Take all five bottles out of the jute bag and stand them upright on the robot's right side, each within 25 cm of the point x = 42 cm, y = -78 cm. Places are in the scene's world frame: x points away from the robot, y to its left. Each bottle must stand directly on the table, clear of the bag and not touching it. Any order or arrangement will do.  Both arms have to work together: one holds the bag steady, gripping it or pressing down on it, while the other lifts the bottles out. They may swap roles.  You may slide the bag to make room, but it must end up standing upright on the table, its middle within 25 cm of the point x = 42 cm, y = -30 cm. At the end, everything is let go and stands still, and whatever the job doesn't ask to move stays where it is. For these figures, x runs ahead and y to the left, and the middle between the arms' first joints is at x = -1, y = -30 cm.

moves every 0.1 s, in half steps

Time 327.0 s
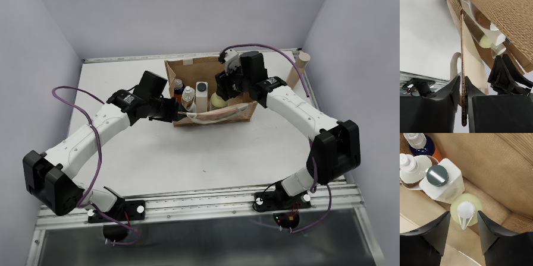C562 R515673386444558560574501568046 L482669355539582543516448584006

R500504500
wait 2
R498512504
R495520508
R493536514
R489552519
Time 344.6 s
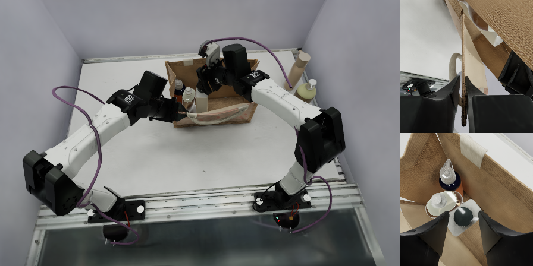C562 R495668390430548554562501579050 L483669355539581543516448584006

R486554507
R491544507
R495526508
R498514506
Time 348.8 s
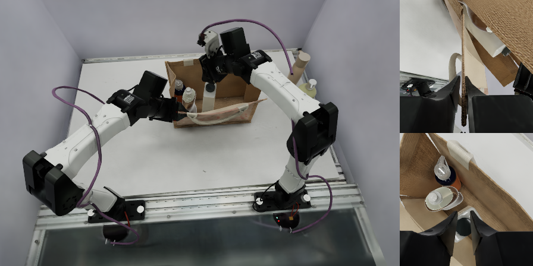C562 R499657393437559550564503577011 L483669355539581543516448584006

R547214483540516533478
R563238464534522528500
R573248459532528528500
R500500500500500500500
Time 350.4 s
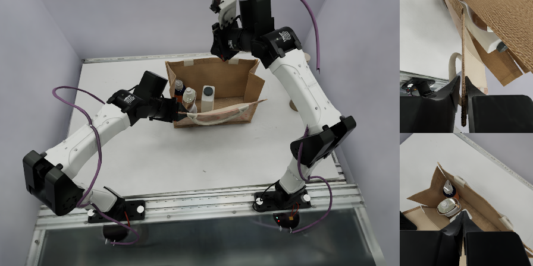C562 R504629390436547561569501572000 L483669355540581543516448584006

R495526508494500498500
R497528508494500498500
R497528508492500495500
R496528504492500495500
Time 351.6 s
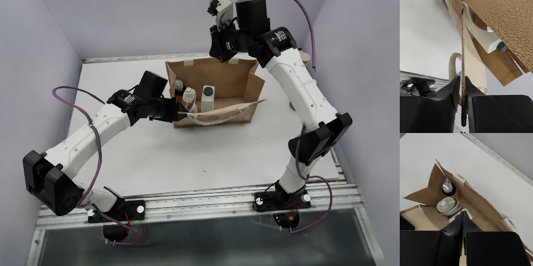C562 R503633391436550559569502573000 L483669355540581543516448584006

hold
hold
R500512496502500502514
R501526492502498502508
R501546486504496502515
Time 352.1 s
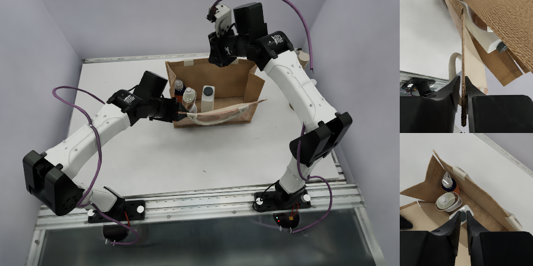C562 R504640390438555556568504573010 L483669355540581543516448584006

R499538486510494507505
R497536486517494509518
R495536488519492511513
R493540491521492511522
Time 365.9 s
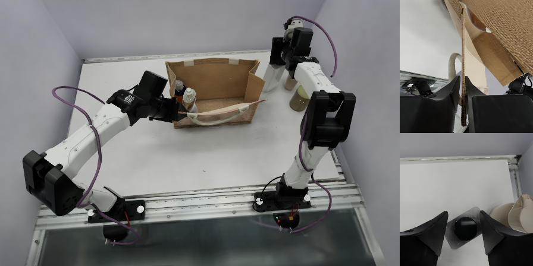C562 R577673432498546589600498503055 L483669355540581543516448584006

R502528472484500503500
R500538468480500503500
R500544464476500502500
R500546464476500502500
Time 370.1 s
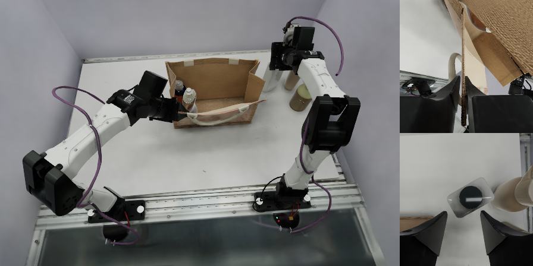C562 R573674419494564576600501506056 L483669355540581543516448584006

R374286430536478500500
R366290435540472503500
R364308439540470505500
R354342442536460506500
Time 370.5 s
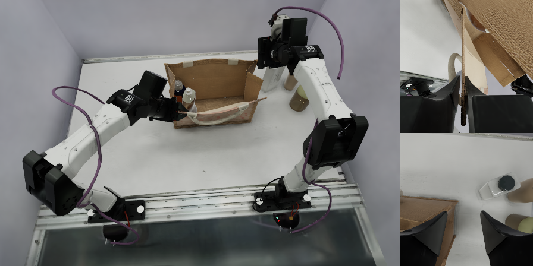C562 R555657406485562577598500519056 L482669356539581544514448584006

R338364441533450510500
R303376443533432514496 L505504490500508504495
R272384437533414520500 L511508483500512504495
R242394427530400526500 L519508479498516502494
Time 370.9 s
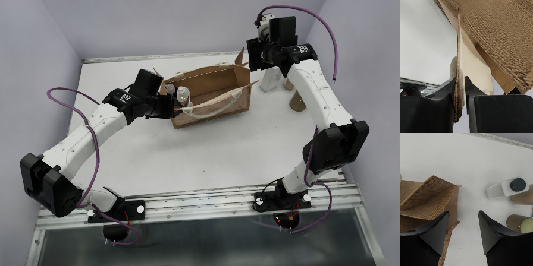C562 R545652401481562576595492530050 L478668359534580549507446584008

R215404413524388532500 L528510476496520500494
R186426399518378537500 L538514470496526500493
R159448383509368541500 L550516467494532498492
R154500375501370544500 L562516466494538496492
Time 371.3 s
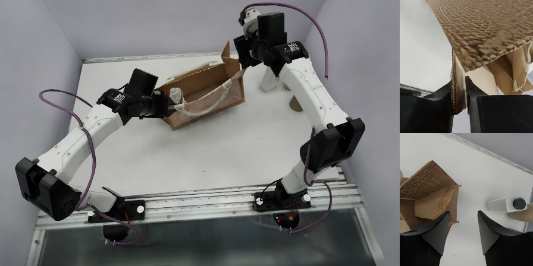C562 R534647403474556579589481542047 L471668360526582551501447585010

R151546359493372546500 L574512467497542492491
R165582346485380545500 L586506470499546488491
R176604334477384545500 L596498474503548484491
R185596327471386544500 L607490481507552478491
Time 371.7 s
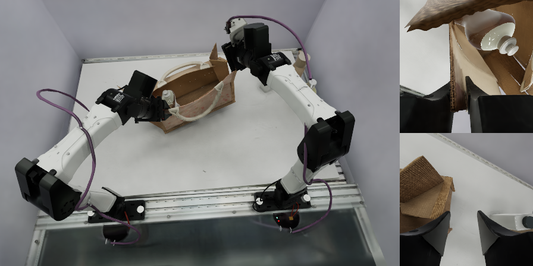C562 R526656407471550581586476546046 L466672357517587545501454589010

R189580321469386544500 L613482487512554475491
R201550320469388546500 L625474496516554469491
R211524318471390548500 L634464503518556463491
R219498321474392552500 L642456509523556459490
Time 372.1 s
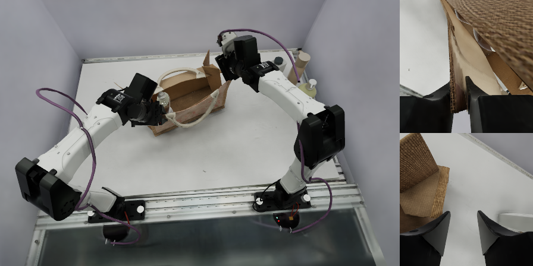C562 R523668406471556578584475549046 L463675353511591541503459591011

R221482325476392555500 L645452514523556457490
R223478327478394555500 L645452516525556456490
R223476327478394555500 L645452516525556456490
R223476327478394555500 L645452518525556456490
R223476327478394555500 L645452518525556456490
R223476327478394555500 L645452518525556456490
R223476327478394555500 L645452518525556456490
R223476327478394555500 L645452516525556456490
R223476327478394555500 L647452518525556456490
R223476327478394555500 L645452518525556456490
R500500500500500500500 L645452518525556456490
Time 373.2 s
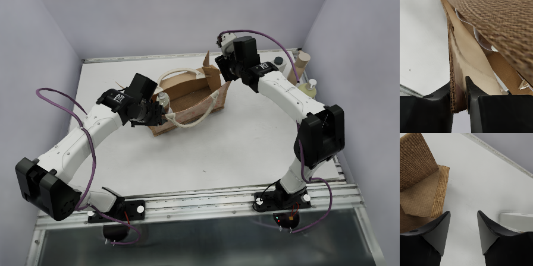C562 R523668406471556578584475549046 L463675353510591540503459591011

L645452518525556456490
R490488497 L645452516525556456490
R468480494502488506500 L639456513521552457490
R456480491501484508500 L632458509519550459490
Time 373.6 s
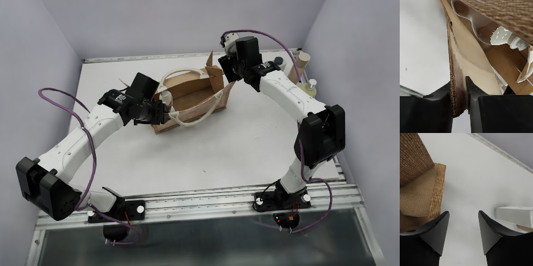C562 R528669406477558578585473545050 L466674355514589544506455589011

R447480488503482510500 L626462506515548459490
R443480490503480510500 L622464504513546461490
R443480490503480510500 L620464504513546461490
R443480490503480510500 L622464504513546461490
R443480490505480510500 L620464504513546461490
R441480490505480510500 L620464504513546461490
R441480490503480510500 L620464504513546461490
R441480490503480510500 L620464504513546461490
R441480490505480510500 L620464504513546461490
R441480490505480510500 L620464504513546461490
R441480490505480510500 L612466503512544463490
R441480490505480510500 L604470503512540467490
R441480490505480510500 L590474504510534471490
R441480490505480510500 L574478503508528476490
R445470490505480510500 L556484502505522482490
R448462493505480510500 L540488501505516486490
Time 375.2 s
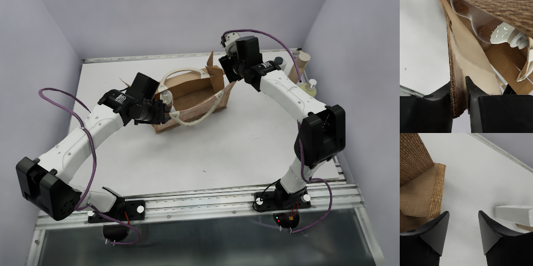C562 R528669406478559578586473544050 L466673355514589544506455589011

R454442495505480512500 L528492502503510490490
R460426499505480512500 L516498501500506496490
R462400497509484521500 L510504501500504498491
R464376498514490529500 L506510500496504502491
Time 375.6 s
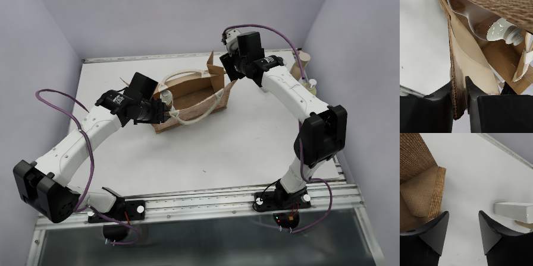C562 R529666405478563575585475546050 L466671355516587547504452588010

R466352494521496540500 L506516498496504502491
R466332492527504548500 L506520496494506504491
R467312488532508554500 L508522495492508503492
R467290484538510559500 L509526491490508503492
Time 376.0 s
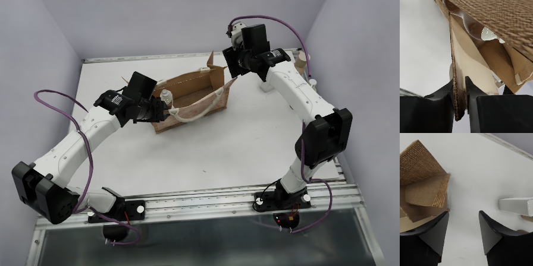C562 R529659402474563574590487542051 L466670356515586549503450586009

R453290477540504555500 L511528489488508503492
R442302472539500549500 L511528489488508503492
R418338465534488538500 L511528489488508503492
R402370461530480530500 L509526487488508503492
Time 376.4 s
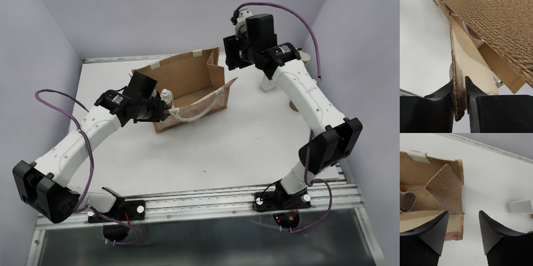C562 R522646397467556576591499541051 L466670357515586549503450586009

R396392459528474524500 L509524487490508503492
R396398459527472522500 L505522482490508503492
R390400459527474520500 L505520482490508503492
R383406458525474520500 L505518482490508503492
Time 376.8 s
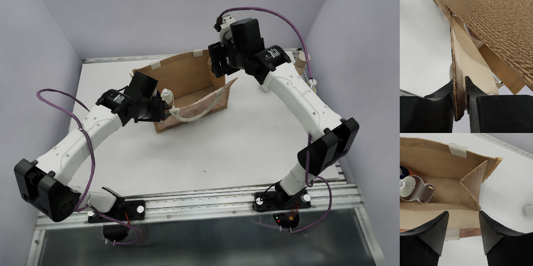C562 R509646389456557569585501553051 L466671357515586549503450587009

R371418457523478518500 L505518482490508503492
R364438459517482515500 L503516482492508503492
R374448466515486513500 L503516482492508503492
R388448472515492515500 L503514482492508503492
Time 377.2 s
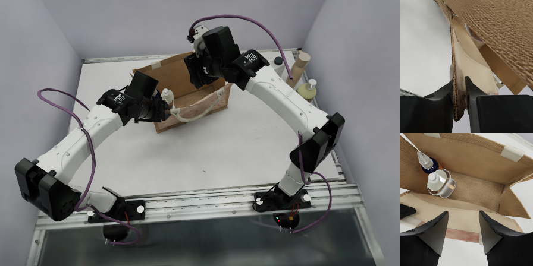C562 R491649379449562560577502564051 L467671357515586548503451587009

R413436484517496517500 L503514484492506503492
R428426493521500519500 L501514484492506503492
R448416505523502522500 L501512486494506504492
R461414513524504524500 L499510488496506504492
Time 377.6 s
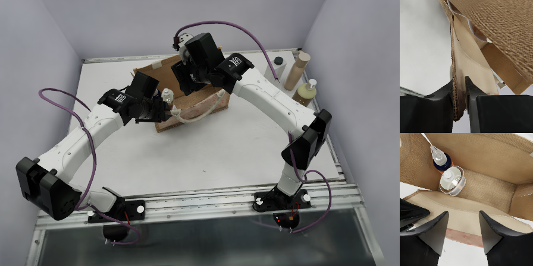C562 R483652375449565557575502566051 L467672357516587546504453588009

R471412518524504526500 L497508488496504504492
R473412520524504526500 L497508490498504504492
R473412518524502526500 L497508492498504504492
R473412518524502526500 L494506494
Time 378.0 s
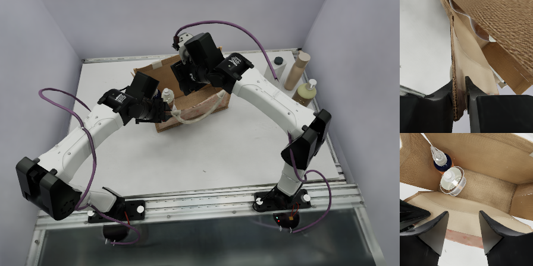C562 R483651375449564558576502565051 L468672356517587545504453588009

R473416518524502524500 L494506494
R473426516523500522500 L494506494
R479440513519500519500 L494506496
R485456511513500515500 L494506496
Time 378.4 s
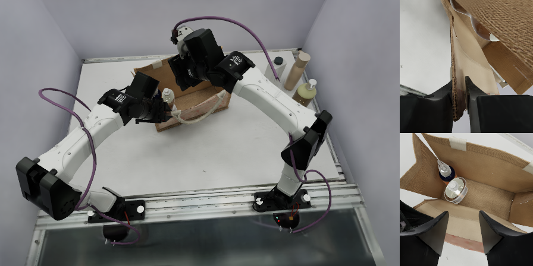C562 R480645376446557562576502565051 L468672356517588545505453588009

R493466508509500511500 L494504498
R498474504507500509500 L496504498
R500482502504500504500 L496500500
R502488500 L496500500
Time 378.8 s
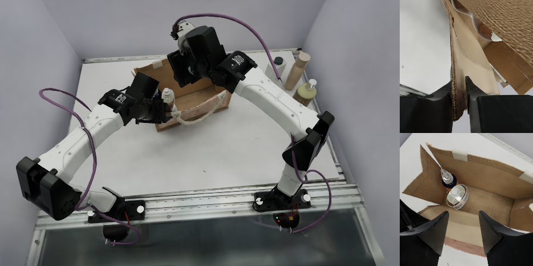C562 R480640377443552564576503565051 L468673356517588545506454588010

L496500502
R502510500 L496498502
R502512500 L496498502
R502512500 L496498502
R502512500 L496498502
R502510500 L496498502
R502510500 L496498502
R502510498
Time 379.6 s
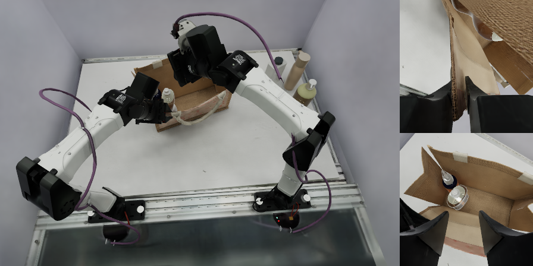C562 R480640377443552564576503565051 L468673355517588545506454588010

R500510500
R500508500
R500506500
R498506502
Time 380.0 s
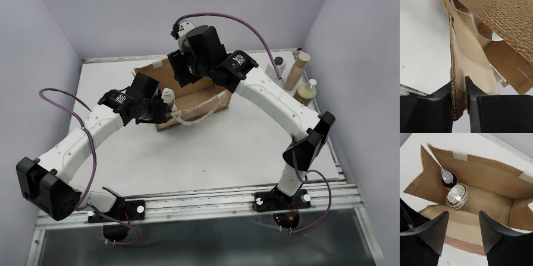C562 R480640377444552564576503565051 L468673355517588545506454588010

R498504502
R498504502
R498504502
R498506502
R498506502
R498504502
R498504502
R498504502
hold
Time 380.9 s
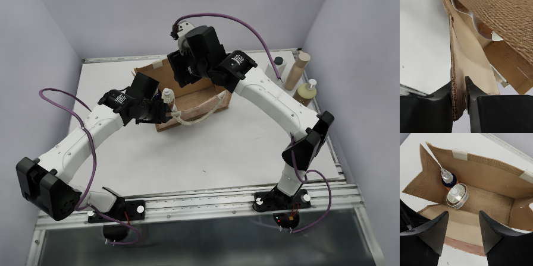C562 R480641377444553564576503565051 L468673355517588545506454588010

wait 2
R496502504502490502500
R489504507502480502500
R479510515504464502500
R470516522506450502500
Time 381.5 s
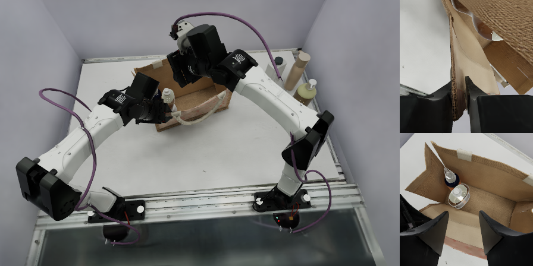C562 R479642378439553559571503571051 L468673355517588545506454588010

R462522528508438505500
R454522527510428505500
R447520521511420509500
R441518516513416511500
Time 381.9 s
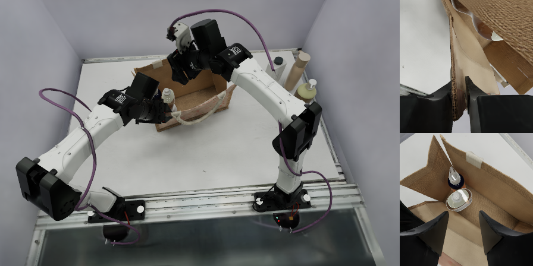C562 R474648384425553540549503587051 L468673355517588545506454588010

R440540504511422511500
R440562494509432509500
R449574485506448506500
R455568483505460508500
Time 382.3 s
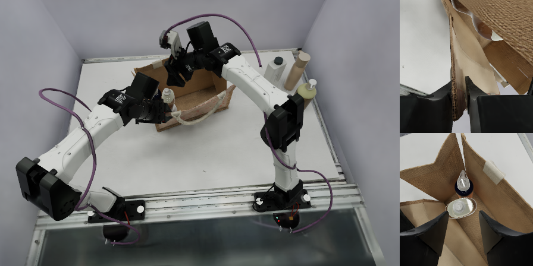C562 R467658385416551519523503597051 L468673355517588545506454588010

R467556486506472506500
R473548488504478506500
R480530493504484506500
R487520491502486504500
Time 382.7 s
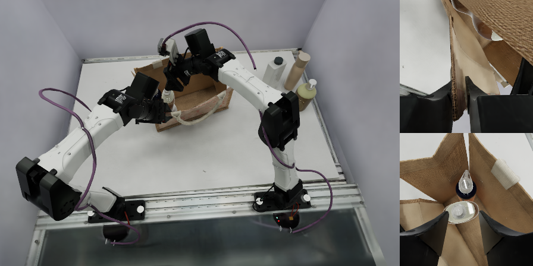C562 R464663386414549514517502599051 L468673355517588545506454588010

R491514489502490504500
R493512489500490502500
R493512489500492502500
R495512490498492502500
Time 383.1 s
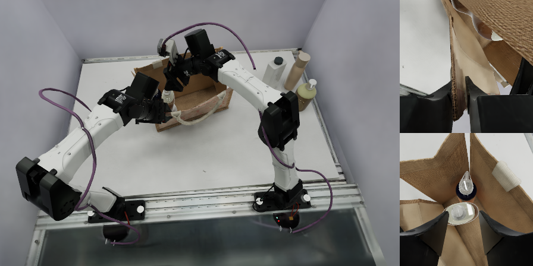C562 R464664385413548513515501599051 L468673355517588545506454588010

R495512490498492502500
R497512492
R498508496
R500504498
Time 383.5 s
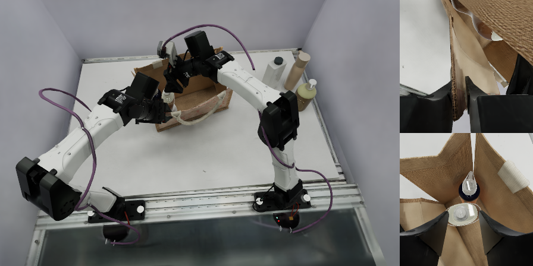C562 R463665384413548510512502599051 L468673355517588545506453588010

hold
hold
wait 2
R496510500
R490520497
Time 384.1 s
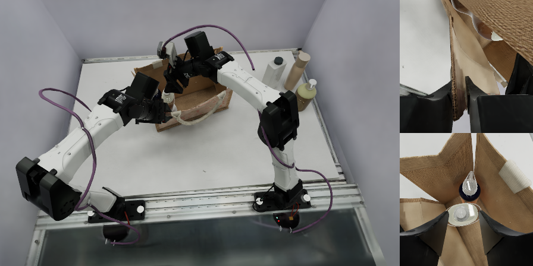C562 R463666384412547509511502599051 L468673355517588545506453588010

R484536495
R478546493
R480544493
R482538497
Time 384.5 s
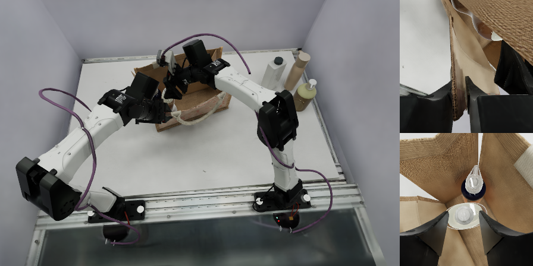C562 R462673382413548507510503599051 L468673355517588545506453588010

R488526503
R491516507504506502500
R494512504502506500481
R496508502500506498481
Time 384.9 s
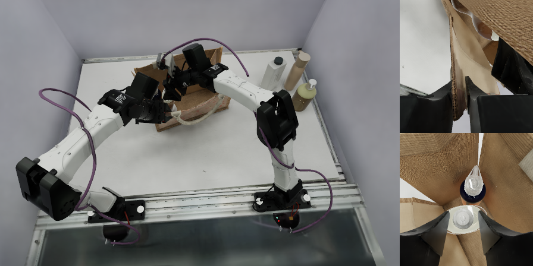C562 R460675383411545508509500600042 L468673355517588545506453588010

R500508500498506496484
R506516498495506492500
R508518499495508492500
R508518499495508492500
R508516499495506492500
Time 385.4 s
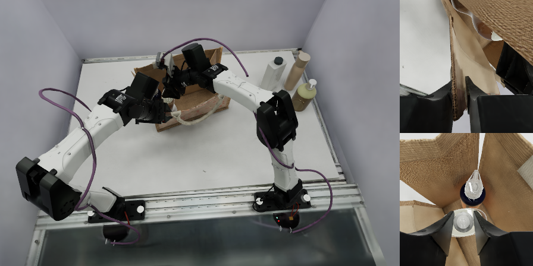C562 R459674383411544509509499600033 L468673355517588545506453588010

R508516499494506494495
R508516497494504494495
R508516497494504494491
R510516497494504494494
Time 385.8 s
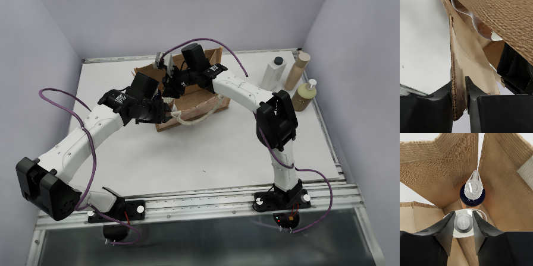C562 R459674383411545509510499599029 L468673355517588545506453588010

R510516497494502494489
R508516497494502494489
R508516497494502494472
R508514499496502494472
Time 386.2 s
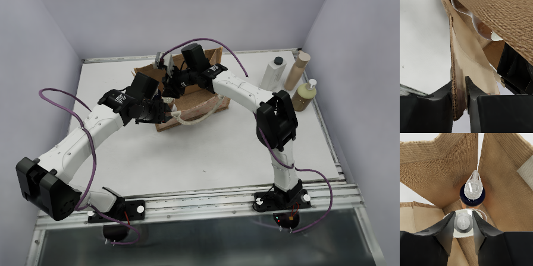C562 R459674383411545510511499599029 L468673355517588545506453588010

R508514499496502496472
R508514499496502496490
R508514499496502496490
R506514498
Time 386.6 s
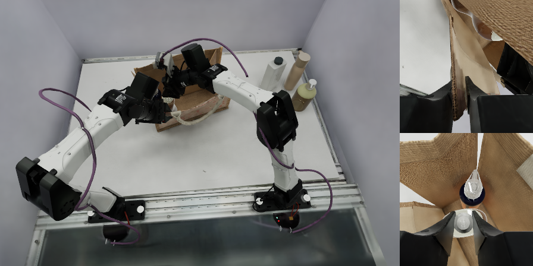C562 R459674383411545510511499599029 L468673356517588545506453588010

R506514498
R504514496
R504514496
R504514496
R504514498
R504514496
R502514496
R502514496
R502514496
R502506498498498500490
R500496498500500500490
R500482498
R500468498498500502490
R504442506
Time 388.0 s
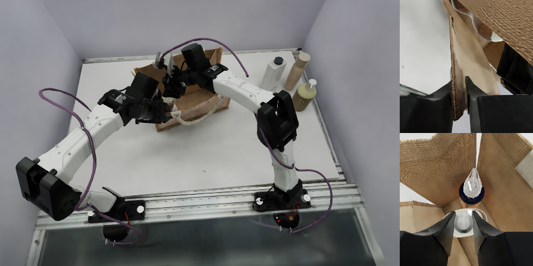C562 R460674383412547512513500599029 L468673356517588545506453588010

R505416510
R505384518500498506490
R504354524503494514490
R510322527507492522490
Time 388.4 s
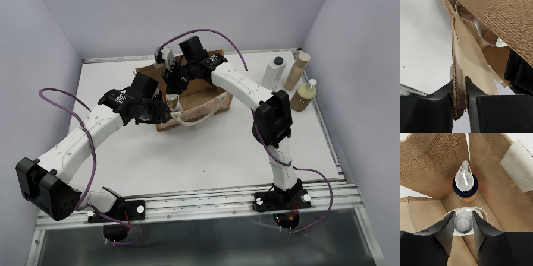C562 R464673387419558513519505598029 L467673355517588545507454588009

R511292523512492529490
R513266513521494540490
R516254501527496546490
R527252490533502552490
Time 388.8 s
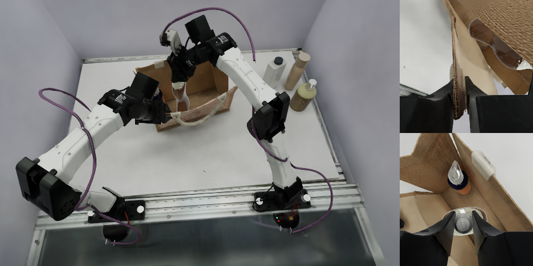C562 R471661390422561515525509596029 L467673355517588544507454589009

R535238488538508559490
R545218481546516565490
R556190474553520572490
R558174470557522576490 L502498504
